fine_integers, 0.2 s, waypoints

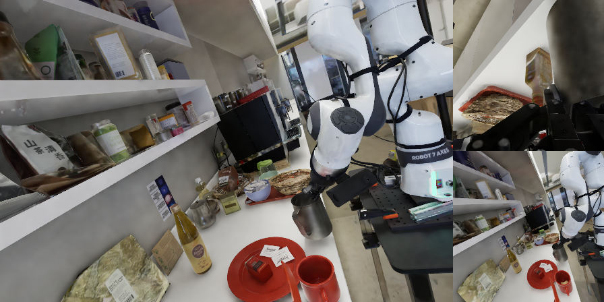R 327 82 146, 39 -50 -77, 78 62 -1, 8. Camera 250 782 531, 40 -89 -19, -87 -31 -37
32675,8156,14582,10768,22491,-4007,816

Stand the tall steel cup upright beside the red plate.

33467,8366,14564,10869,22354,-3980,0
